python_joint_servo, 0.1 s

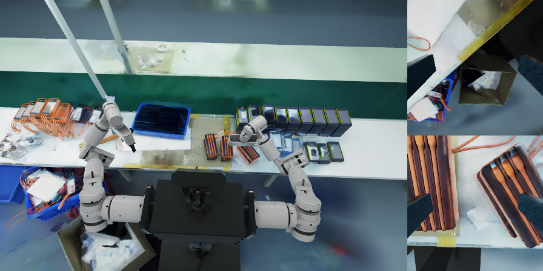R joints -42 80 53 -88 30 109 37, 488 -219 107, 24 1 -97, 3 -100 0, 94. L joints -141 -66 125 -107 -63 132 -15, 404 424 235, -8 0 -100, -66 -75 5, 94. Camera -181 -25 1349, 51 2 -86, 4 -100 0
right.servo_j([-0.733, 1.392, 0.923, -1.530, 0.517, 1.896, 0.641])
right.gripper.move(0.094)
left.servo_j([-2.455, -1.143, 2.177, -1.870, -1.105, 2.300, -0.261])
left.gripper.move(0.094)

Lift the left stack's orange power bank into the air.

right.servo_j([-0.693, 1.582, 0.730, -1.433, 0.381, 1.723, 0.746])
left.servo_j([-2.462, -1.145, 2.176, -1.865, -1.107, 2.302, -0.261])
